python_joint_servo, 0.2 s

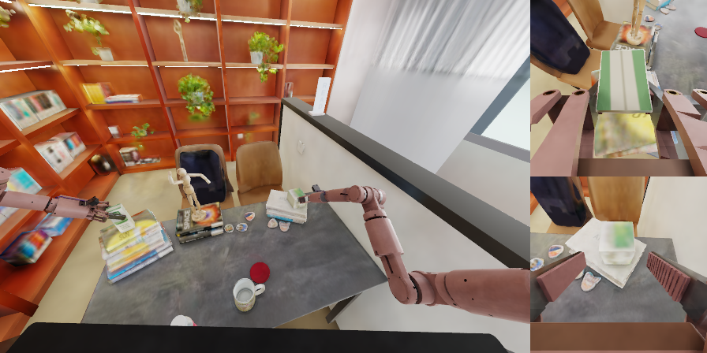R joints -66 94 104 -86 14 66 -19, 680 -213 191, 66 25 -71, 35 -94 0, 80. L joints -95 -43 71 -59 -95 79 80, 535 611 199, 41 -57 -71, -81 -59 1, 36. Torso joints 189. Base. Camera 60 4 789, 80 -1 -61, 1 -100 3
right.servo_j([-1.144, 1.644, 1.823, -1.507, 0.239, 1.155, -0.334])
right.gripper.move(0.080)
left.servo_j([-1.652, -0.743, 1.236, -1.023, -1.655, 1.384, 1.400])
left.gripper.move(0.036)
torso.move(0.189)
base.move(0.000, 0.000, 0.000)

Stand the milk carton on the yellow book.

right.gripper.move(0.081)
left.servo_j([-1.651, -0.745, 1.236, -1.023, -1.656, 1.382, 1.401])
left.gripper.move(0.000)
